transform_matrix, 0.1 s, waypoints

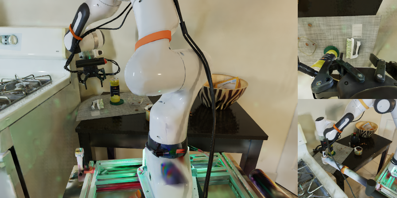R 571 311 129, 2 -9 -100, -15 98 -9, 82. Camera -504 107 501, 92 -9 -38, -9 -100 1
matrix: -0.988 -0.150 0.019 0.571 -0.151 0.984 -0.092 0.311 -0.005 -0.094 -0.996 0.129; gripper: 0.082

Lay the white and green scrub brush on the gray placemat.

matrix: -0.987 -0.157 0.015 0.567 -0.158 0.983 -0.090 0.308 -0.001 -0.091 -0.996 0.132
